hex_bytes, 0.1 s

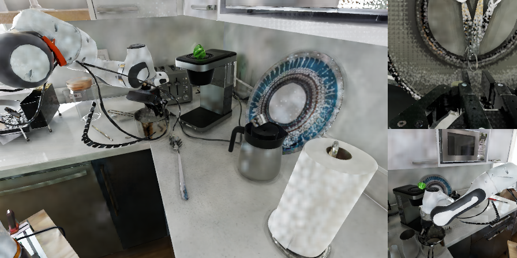R -186 470 912, 11 97 22, -90 0 43, 22. Camera 548, -1 52 85, 100 3 0

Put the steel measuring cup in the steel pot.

80D7D47028017F7843C0C
